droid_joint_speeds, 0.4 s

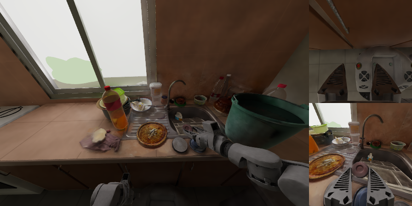R joints -91 -29 18 -160 43 -58 -9, 440 -181 87, 82 27 -51, 32 -95 1, 65. L joints 88 0 0 -123 0 75 1, 198 228 -303, 17 1 -98, 0 -100 0, 119. Base. Camera 50 28 556, 84 4 -55, 2 -100 -3

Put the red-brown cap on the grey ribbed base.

[-0.58, 0.02, 1.10, 0.15, 0.18, 0.19, 0.82, 0.48, 0.00, 0.00, 0.00, 0.00, 0.00, 0.00, 0.00, 0.01, 0.000, 0.000, 0.000]
